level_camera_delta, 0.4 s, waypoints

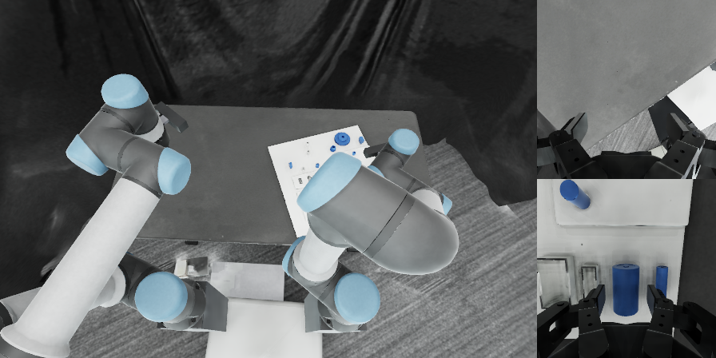R 355 995 477, 0 100 0, 96 0 27, 47. L -290 736 427, -1 100 1, 75 1 -66, 85. Camera 1046, -2 89 46, 100 2 0

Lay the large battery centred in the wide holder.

R500510500499500500500 L500500500
